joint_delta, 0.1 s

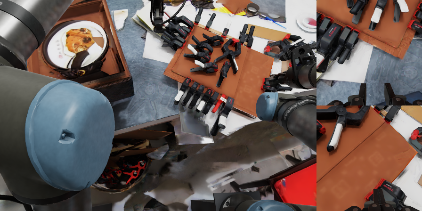R joints -98 -92 -136 -12 95 -28, 474 -487 117, 52 1 -86, 30 -94 18, 0. L joints -107 -120 -65 -83 87 75, 634 -54 234, 0 -8 -100, -100 4 0, 28. Camera 82 -17 768, 41 -3 -91, -4 -100 2

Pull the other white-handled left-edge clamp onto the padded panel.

R500500500500500500540 L500500499502500500539
